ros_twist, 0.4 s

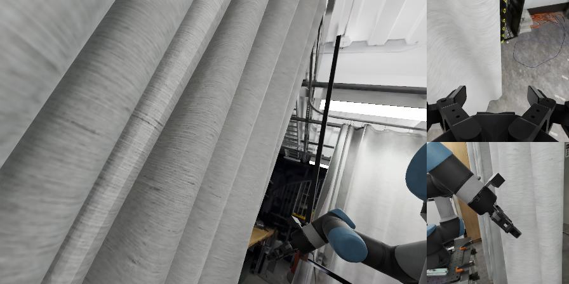R 419 -320 308, 59 -2 -80, -4 -100 0, 85. Camera 231 460 473, 66 -72 21, -73 -55 40

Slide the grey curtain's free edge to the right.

twist: {linear: {x: 0.064, y: 0.005, z: 0.008}, angular: {x: 0.05, y: -0.63, z: 0.39}}
gripper: {position: 0.085}
